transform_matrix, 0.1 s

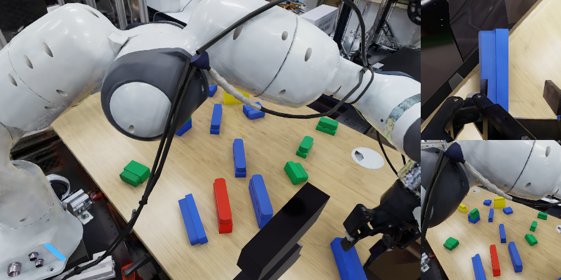R 533 -427 85, -41 4 -91, -76 54 36, 67. Camera 138 -487 624, 40 62 -68, 84 -54 0
matrix: -0.507 -0.760 -0.407 0.533 -0.841 0.539 0.039 -0.427 0.190 0.362 -0.913 0.085; gripper: 0.067

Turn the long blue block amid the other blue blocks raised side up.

matrix: -0.482 -0.789 -0.381 0.543 -0.854 0.520 0.005 -0.443 0.194 0.328 -0.925 0.076
